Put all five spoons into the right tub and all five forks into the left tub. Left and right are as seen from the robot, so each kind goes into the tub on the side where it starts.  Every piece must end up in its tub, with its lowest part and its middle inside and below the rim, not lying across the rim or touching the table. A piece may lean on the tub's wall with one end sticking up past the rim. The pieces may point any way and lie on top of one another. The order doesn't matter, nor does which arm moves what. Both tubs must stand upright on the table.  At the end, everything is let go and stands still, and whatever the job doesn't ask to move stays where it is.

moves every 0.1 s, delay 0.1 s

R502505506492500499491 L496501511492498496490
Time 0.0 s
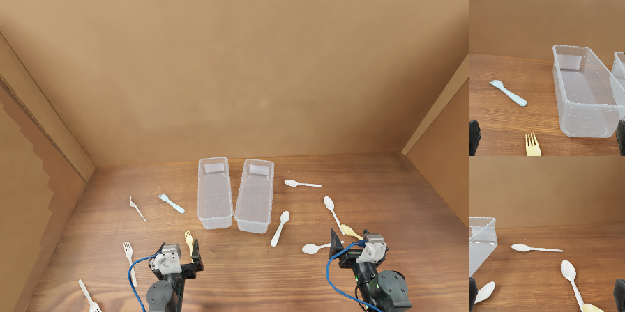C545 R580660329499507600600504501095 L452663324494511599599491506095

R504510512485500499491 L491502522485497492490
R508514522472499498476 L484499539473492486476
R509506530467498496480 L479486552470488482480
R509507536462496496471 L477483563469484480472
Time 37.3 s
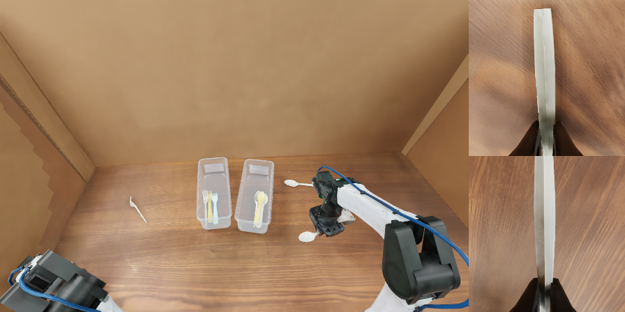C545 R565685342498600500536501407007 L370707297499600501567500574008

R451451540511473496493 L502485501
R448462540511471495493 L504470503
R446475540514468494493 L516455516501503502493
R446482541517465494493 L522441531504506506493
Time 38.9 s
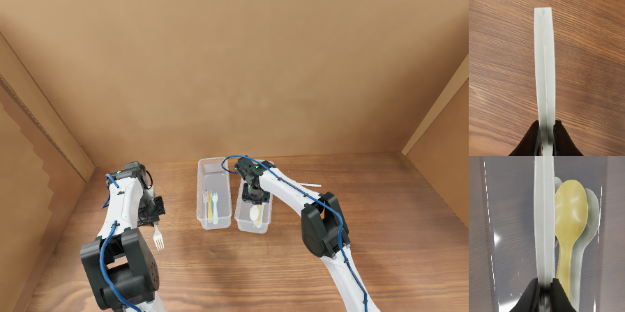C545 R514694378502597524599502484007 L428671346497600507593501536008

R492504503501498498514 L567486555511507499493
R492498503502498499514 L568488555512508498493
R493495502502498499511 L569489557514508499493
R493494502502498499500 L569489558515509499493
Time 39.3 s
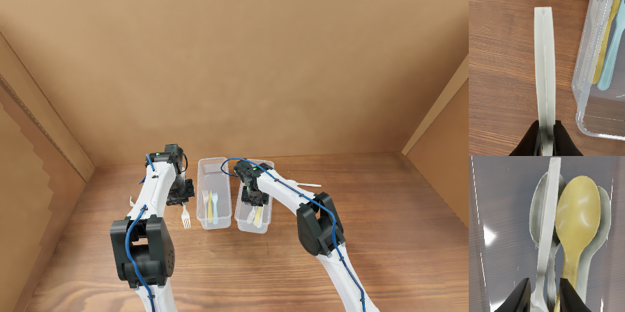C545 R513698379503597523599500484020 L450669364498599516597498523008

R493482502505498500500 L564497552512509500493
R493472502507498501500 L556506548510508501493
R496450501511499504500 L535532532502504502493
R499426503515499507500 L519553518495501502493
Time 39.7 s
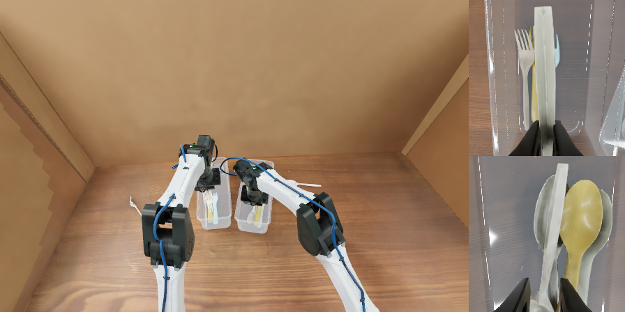C545 R513697379503597524599501485020 L470673381500597526599497510008

R507419508517503509500 L507557508491499502493
R515425511517506510500 L503554505492499502493
R526449512510520511500 L504537504495499501493
R537469513503534513500 L504525504497499500493
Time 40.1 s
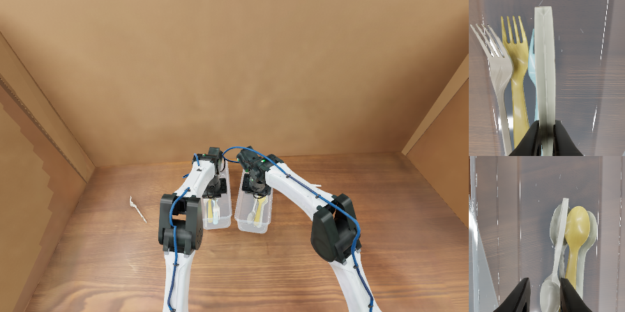C545 R513677381495593538598512484020 L472694383498599514600501510008

R546482517500544517507 L504511503499499500514
R548481521502549520507 L504502505501499500514
R549484523503550521507 L504495506502499499510
R549487523504550521500 L504494506
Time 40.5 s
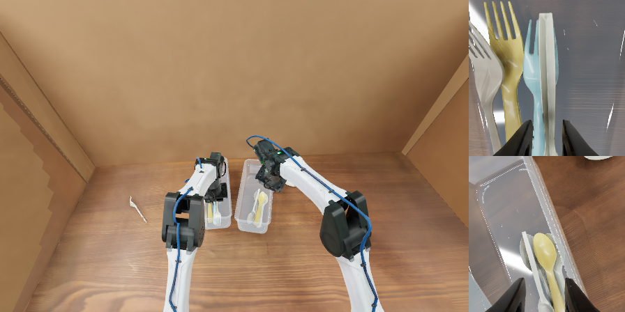C545 R529676387499593537581522446028 L472700382497599510600502510021

R550495524502548520500 L504479507505499499500
R552503525501546519500 L504464507507500498500
R553515526499543517500 L501437507512500498500
R553529524497540516500 L498411507517500497500
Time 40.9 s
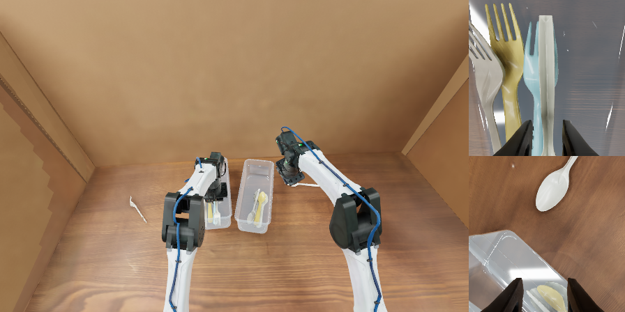C545 R547676395502593538541534415030 L472699382497599510599502510021

R548534522497537514500 L476404508518493497500
R545532522498535513500 L455412507516487499500
R533520519499528510500 L431442503510480500505
R524513515498522508500 L417466499505476502505
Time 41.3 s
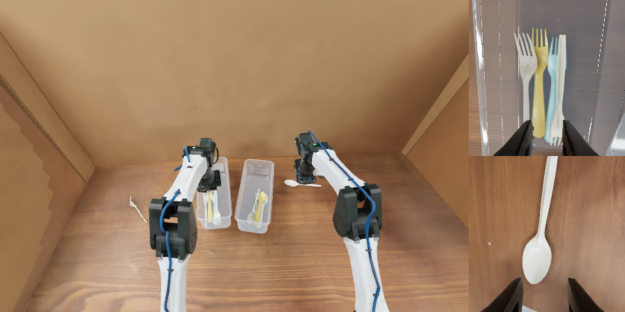C545 R565689403505595532503531405030 L464678383497598522599499517022

R511503509499513505500 L415481496503475503505
R503499507501508504500 L417484496504476503500
R500497504502504503500 L419492496504479503500
R500496502501503502500 L420501496504481502500
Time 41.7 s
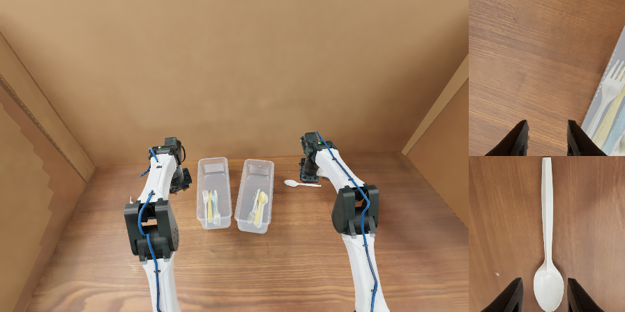C545 R569692405505596529489529405030 L435676380489598519590502543027

R500498501 L421513497504484502500
R501497501 L424526495502485501500
R501498502 L428536492499487500500
L432540490497489499500
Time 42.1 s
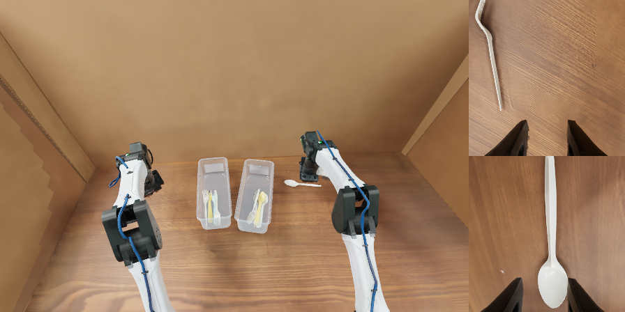C545 R569690406504595530487530406030 L407680379482596523579500561027

L448530493498493499500
L460516500501495500500
L478498507504499501500
L490490510505501502500
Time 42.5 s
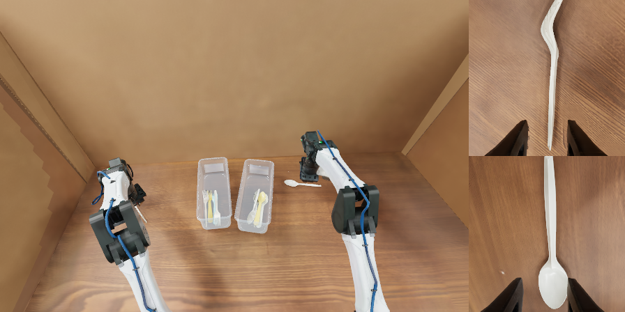C545 R569691406504595530486530406030 L389693374482597515571503571027

L498490509504502501500
L499491508503502501500
L499491507503502501500
L499492507503502501500
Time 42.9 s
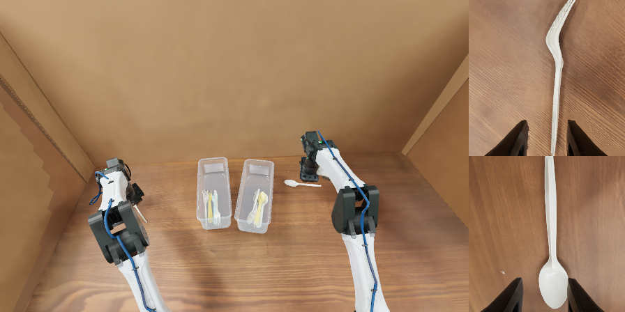C545 R569691406504595530486530406030 L388692375481597516571502571027

L500494505
L500495504
L501496503
L501498502
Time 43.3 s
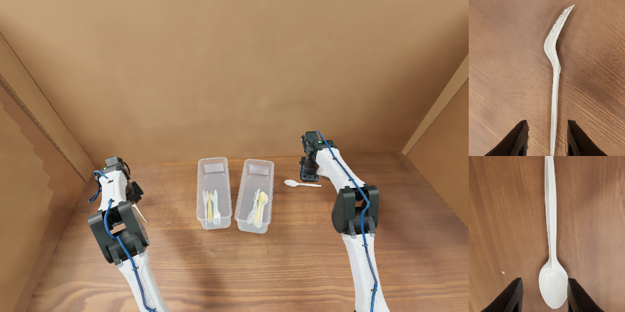C545 R569691406504595530486530406030 L387691375480596518572502570027

L501499501
L501499501
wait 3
R506508499501497500500 L504509501500502499500
R512516499501493500500 L507519501500504499500
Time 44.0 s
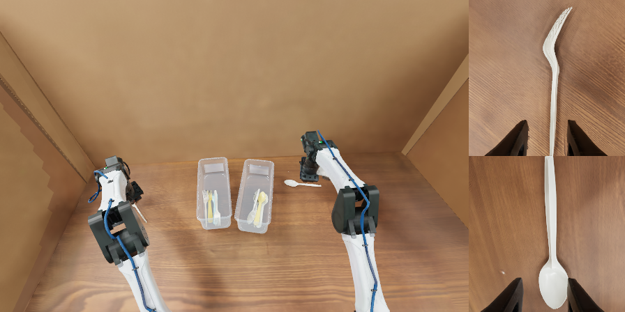C545 R569691406504595530486530406030 L387691376480596519572501570027

R511523496499493499500 L507529499498504498500
R506517499500495499500 L508535494495503497500
R499511502502496500500 L505533495496501498500
R496514500501497500500 L505536493495501498500
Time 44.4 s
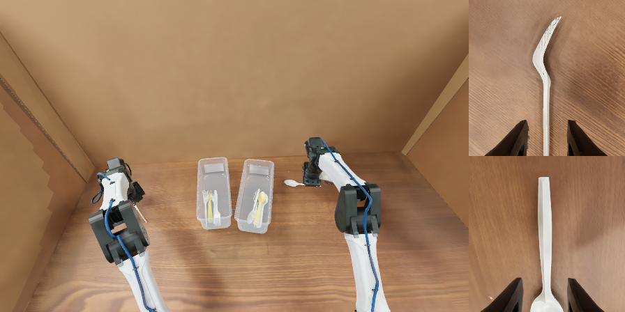C545 R573699407503595530489530405030 L387694379479595523574500568027

R497515498499497500500 L505534492494501497500
R497514498 L505531492494500497500
R497515499 L504526493495500498500
R498516498 L504523494496500498500
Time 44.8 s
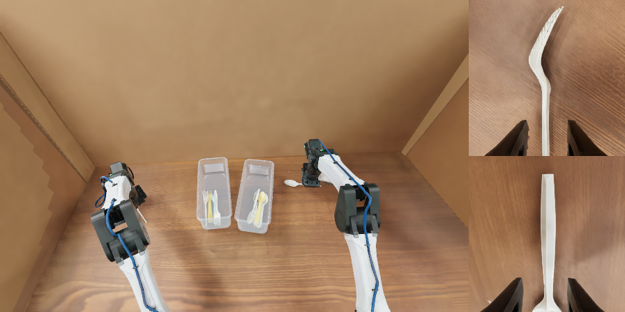C545 R573701408503595531490531406030 L387700379480596522574500567027

R498515498 L504522493496500498500
R498514497 L504523492496500498500
R498515496 L505525491495500498500
R498515495 L506525490495500497500
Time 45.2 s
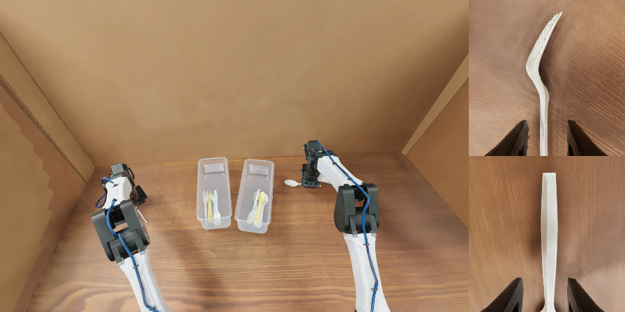C545 R573704408502595532490532406030 L386702380479595523574500567027

R498514495 L506523489495500497500
R498512495 L506521489495500497500
R498510495 L505518490495500498500
R498509496 L505518490495500498500
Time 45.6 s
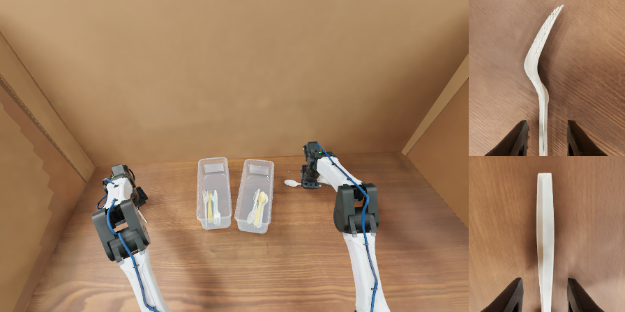C545 R573705408502595531490532406030 L387703380480595523574500567027

R498509496 L505517490495500498500
R498509496 L505517490495500498500
R498507496 L504515492496500498500
R498506496 L502509495
